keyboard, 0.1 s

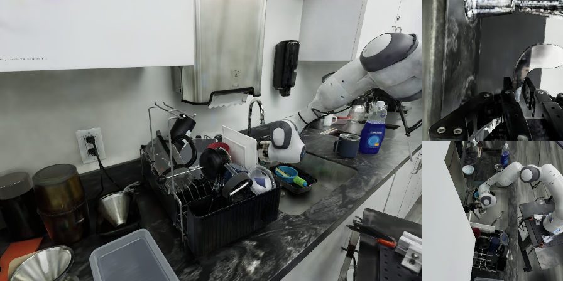R 83 408 986, -80 17 58, -15 -99 9, 18. Camera 622, 0 35 94, 100 1 0

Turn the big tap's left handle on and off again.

> d3 s2 q4 x18
